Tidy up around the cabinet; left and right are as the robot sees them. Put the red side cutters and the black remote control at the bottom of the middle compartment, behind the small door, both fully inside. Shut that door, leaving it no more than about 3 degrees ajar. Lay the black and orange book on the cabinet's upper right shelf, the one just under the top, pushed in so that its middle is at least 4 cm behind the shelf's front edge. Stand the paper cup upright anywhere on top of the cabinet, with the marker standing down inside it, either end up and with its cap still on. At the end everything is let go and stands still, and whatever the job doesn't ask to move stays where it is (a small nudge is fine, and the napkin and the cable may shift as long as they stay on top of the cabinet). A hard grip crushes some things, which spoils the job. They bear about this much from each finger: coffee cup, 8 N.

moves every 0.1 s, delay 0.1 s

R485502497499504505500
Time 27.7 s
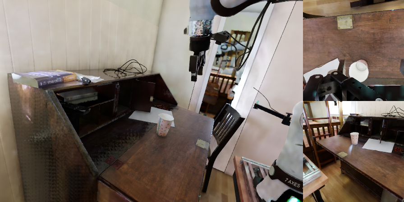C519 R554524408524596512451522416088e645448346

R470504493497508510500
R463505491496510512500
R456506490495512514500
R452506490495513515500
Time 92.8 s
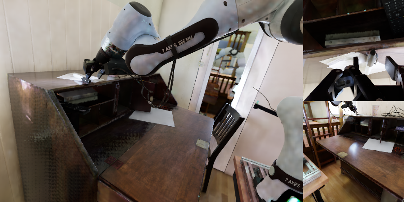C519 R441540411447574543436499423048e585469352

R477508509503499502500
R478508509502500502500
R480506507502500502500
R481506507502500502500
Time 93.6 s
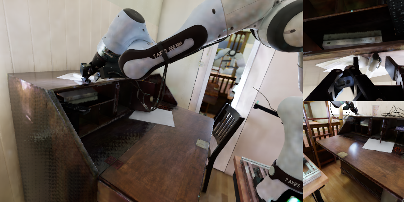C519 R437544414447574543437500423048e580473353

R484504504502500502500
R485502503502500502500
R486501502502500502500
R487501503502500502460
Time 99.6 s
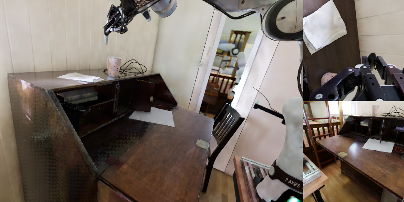C519 R445488441430568522445429544020e590466366

R492488526477514510490
R493491527476514510490
R493492528476514510490
R494495530476514509490
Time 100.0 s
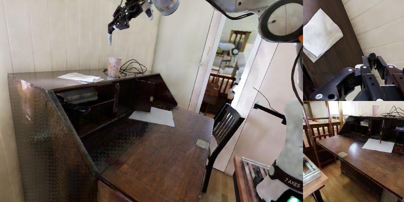C519 R447485447428567518459438567020e590467370

R495496531475514509490
R496499532475514509490
R497500533475514509490
R498503534475514508490
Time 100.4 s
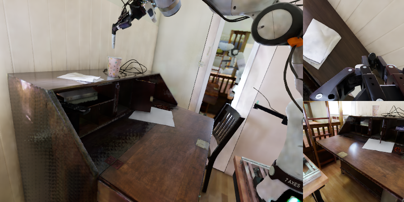C519 R450484455426566513474454585020e589469374

R499504534474513508490
R495502526481509507490
R495502525483508507490
R494502523484508506490
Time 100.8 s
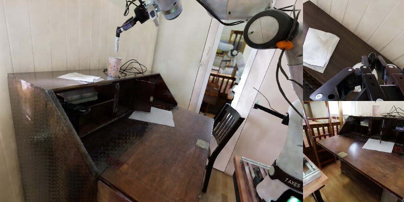C519 R453486463424565509488473595020e589471379

R494501521484508506490
R493500518488505506490
R493500517489504506490
R492500515490504505490
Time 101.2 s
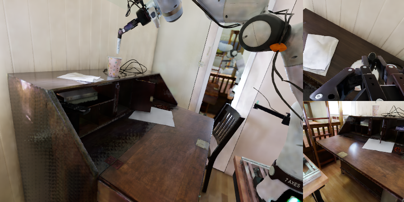C519 R455487468423564506496485599020e589473383

R493500515490504505490
R493499516491504505490
R493499516491504505490
R494500516491504505490
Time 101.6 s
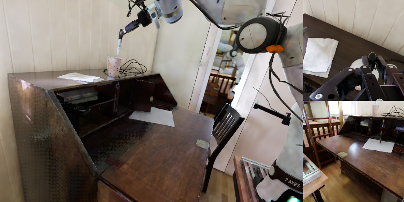C519 R456488470422563505500493600020e589475385

R493500514492503505490
R492499511494501505490
R491498509496500505490
R491497507497500504490
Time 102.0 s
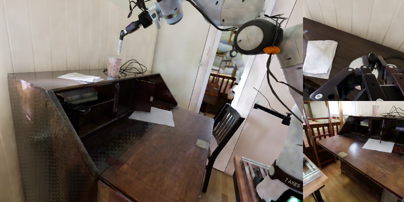C519 R456488472422562504503498600020e589476386

R491497507497500504490
R491497507498500504490
R492497507499500504490
R493494505500500503490
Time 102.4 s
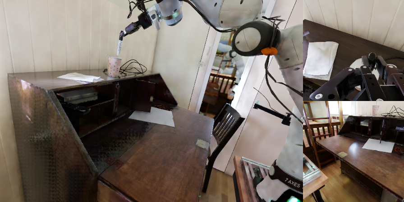C519 R456490473421561502504501600020e588477388

R494489502
R496487498
R498490497
R500495497
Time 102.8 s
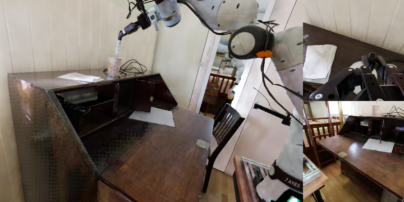C519 R454488475420560503504501600020e587480390

hold
R502502500
R502503500
R502503500
R502503500
R502502500
R502502500
R502502500
R502501500
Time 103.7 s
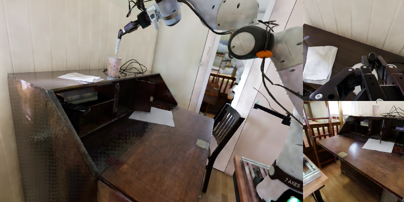C519 R454488474420559502504501600020e587480390

hold
hold
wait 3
R500510499
R498522499
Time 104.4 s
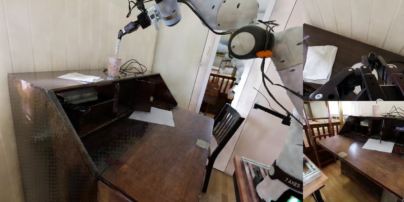C519 R454488474420559502504501600020e587480389

R495536499
R492544499
R492533498502499502490
R492530497502499502490
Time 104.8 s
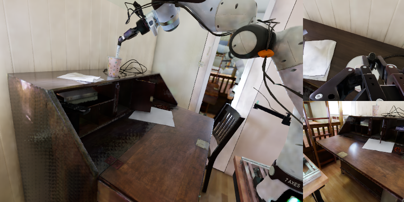C519 R454498475421561502505502600020e587479388

R492525497503499503490
R492523498503499503490
R493516498502499503490
R494514498502499503490
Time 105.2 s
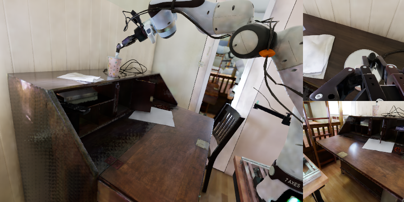C519 R452507475421562502505502600020e586479388

R494511499502499503490
R494511499503499503490
R494510499503499503490
R493509499503499503490
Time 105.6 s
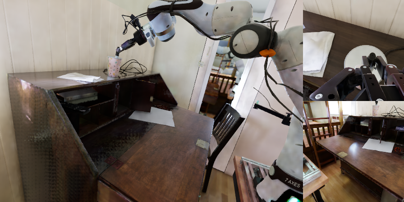C519 R452512474421562502504503600020e586479387

R493508499503499503490
R493507500503499503490
R493508500502499503490
R493506501502499503490
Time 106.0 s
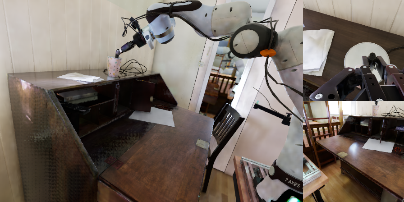C519 R452514474421562502504502600020e586479387

R493504501503499503490
R493502502503500503490
R493501502503500503523
R493500502503500503523
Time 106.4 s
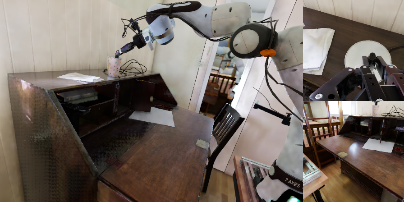C519 R452515474421562501504503600020e586479387

R493500501503499503522
R494500501502499503514
R496501501501500502505
R498502502
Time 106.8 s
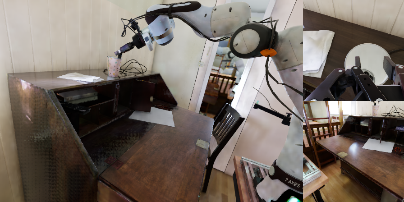C519 R450515474420560502503501600043e585479387

R499502502
hold
hold
hold
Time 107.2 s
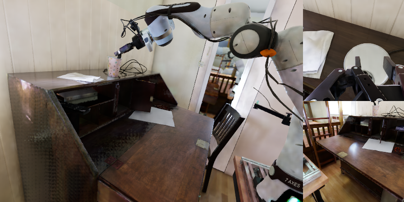C519 R450516474420559503504501600043e585480387

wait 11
R510484500
R520469500
R529460500502498499500
R537457500502497498500
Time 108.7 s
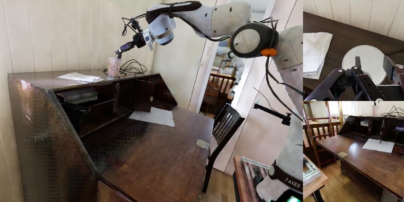C519 R452511475419558504504500600043e586479387

R543474503507493496500
R547492507511489495500
R548512513516486494500
R548523516518483493500
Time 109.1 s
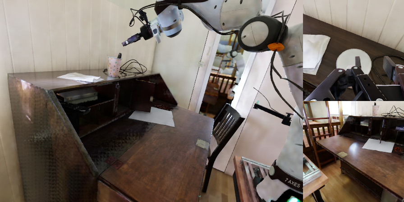C519 R460501479418557505499491600043e591474387

R546527517520482493500
R544527516520481494500
R543524515521481495500
R542522514520480495500
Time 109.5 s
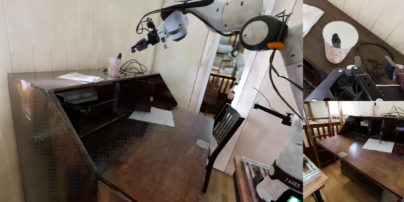C519 R472507489420560506484469594043e595472390

R542521513520480496500
R541520513520479496500
R541520514520479496500
R540521514520480496500
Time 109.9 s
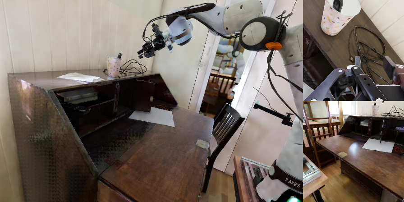C519 R483514497422562506467450580043e598472393

R539521515520480496500
R538522516520480496500
R537523517520479496500
R537524518520479496500
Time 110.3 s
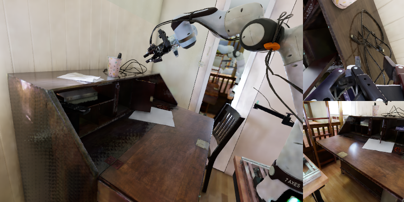C519 R495519506423564506450434557043e602473396

R536525519520479496500
R535525520520479496500
R534525519520479496500
R532525519519479497500
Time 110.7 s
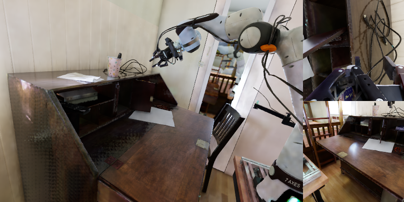C519 R505525513424565506440427534043e604474400

R530527518519478497500
R529529518520478497500
R527531516520478497481
R526533515520478497481
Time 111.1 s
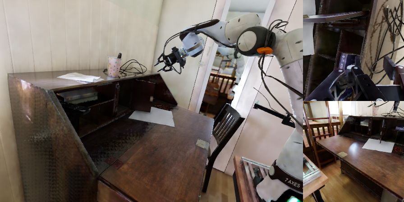C519 R515533520425566506434425506041e607477404

R524534513520478497485
R524535512519478497494
R523537510519477497500
R523538509519477497500
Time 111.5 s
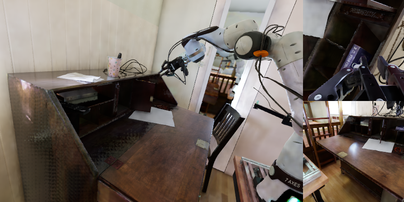C519 R524544525427568505434430474024e609481409

R523540508519477497500
R522541507519477497500
R521542506520477497500
R521543505520477497500
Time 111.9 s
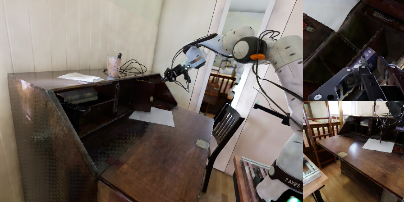C519 R530555528427569504439438451024e611484413

R521544505520477497500
R521545505520477497500
R514532504514483498500
R514533504514484498500
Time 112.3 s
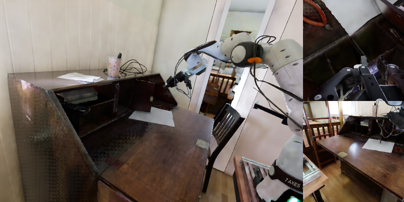C519 R538569530428570502452453426024e613489417

R514534505516483497500
R511527504513486497500
R514532505514485497500
R516537507516483497500
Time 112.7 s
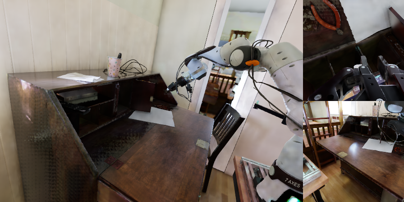C519 R541576531429570501461462416024e614492419

R513530506513486497500
R514532506514486497500
R513531506514486496500
R512530505514486496500
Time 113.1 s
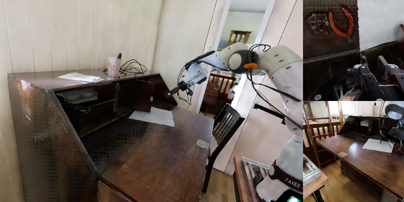C519 R545584533429570501472473408024e615496422

R509523504510490496500
R509521504509491496500
R508518503508491496500
R508517503508491496500
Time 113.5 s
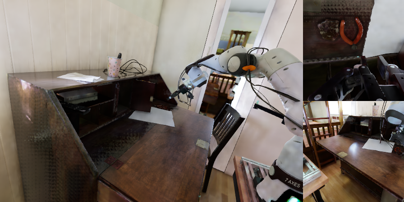C519 R548590534429571502480483403024e616499423

R507516502507492496500
R507516502506493497500
R506516502506494497500
R506515502506494497500
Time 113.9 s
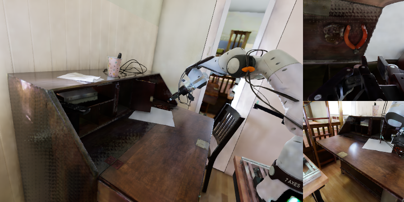C519 R549593535430571502486489402024e617501424

R506515501506494496500
R505512501504494496500
R503509500503496497500
R502507500502497497500
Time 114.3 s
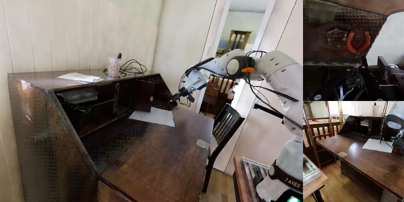C519 R551596535430571503489493401024e617502425

R502506499502497497500
R502506499501497497500
R502506499501497497500
R501505499501498498500
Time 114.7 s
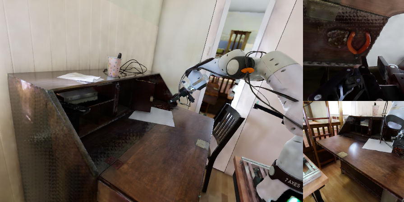C519 R551596535431572502490494401024e617503425

R501504499
R501502500
hold
hold
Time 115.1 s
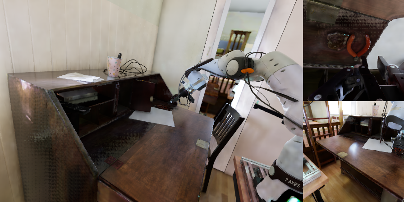C519 R551597535432573502492494401024e617503425

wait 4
R498503499
R496505499
R495506499
R494507499
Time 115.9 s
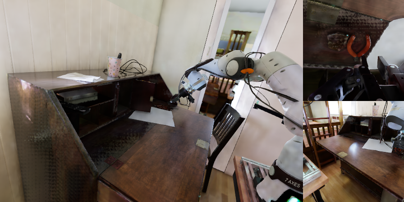C519 R551598535431573502492494401024e617504425

R493508500
R493507500
R493508501
R492508500
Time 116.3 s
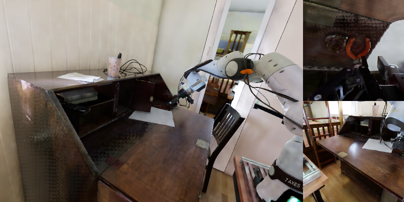C519 R550600535431573501492494401024e617505426

R493507500
R492508500
R492508500
R492508500
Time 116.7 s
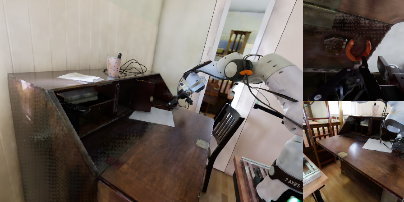C519 R548602534431572501492494401024e617507426

R491508500
R491508500
R491508500
R493506501
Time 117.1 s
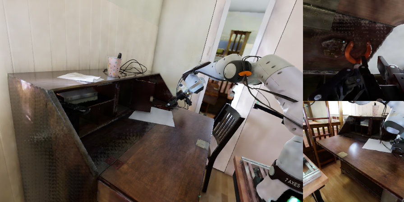C519 R547604534431572501492494401024e616508426

R494504501
R495502501
R496501501
R496504500
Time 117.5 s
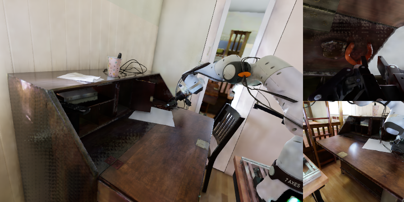C519 R546605534431572501492494400024e616509427

R497507500
R498508500
R499509500
R500510500
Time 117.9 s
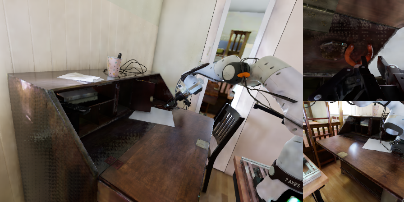C519 R545606534431573502492494400024e615510427

R500508501
R499508501
R499508501
R499507501
